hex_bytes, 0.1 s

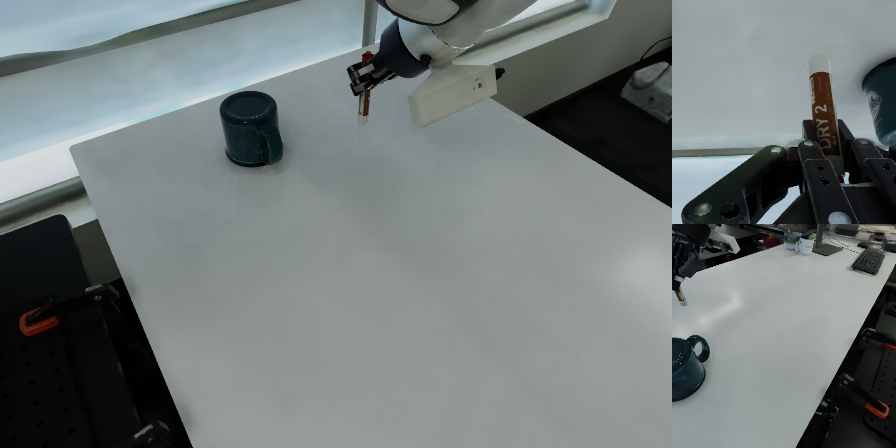R 47 365 611, -39 74 54, -81 -1 -58, 17. Camera 506, 1 75 66, 100 -2 0

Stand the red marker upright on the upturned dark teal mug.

773886805800800800FFE
